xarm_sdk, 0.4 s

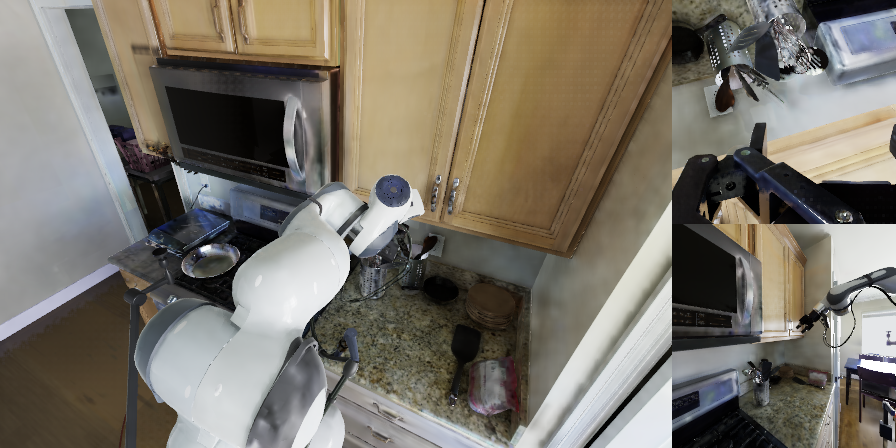R 538 68 547, 63 35 -69, -15 93 33, 88. Camera -197 -266 1057, 70 47 -54, 56 -83 0
arm.set_servo_cartesian([538.5, 68.5, 547.3, 154.8, 40.1, 172.5])
arm.set_gripper_position(850)

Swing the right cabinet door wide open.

arm.set_servo_cartesian([611.2, -80.2, 594.1, 175.4, 60.5, 183.4])
